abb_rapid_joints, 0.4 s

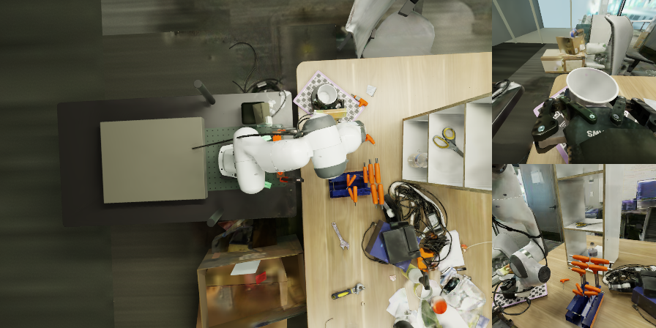R joints 7 40 8 -136 98 121 4, 358 315 91, -8 91 -41, 100 8 -1, 80. Camera 44 -2 1996, -4 -1 -100, 100 -1 -4
MoveAbsJ [7.1,39.5,8.4,-135.6,97.7,121.0,4.3], vmax, fine, tool0;
g_MoveTo 79.8;

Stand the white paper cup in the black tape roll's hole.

MoveAbsJ [7.0,41.9,8.5,-134.4,99.6,121.0,2.0], vmax, fine, tool0;
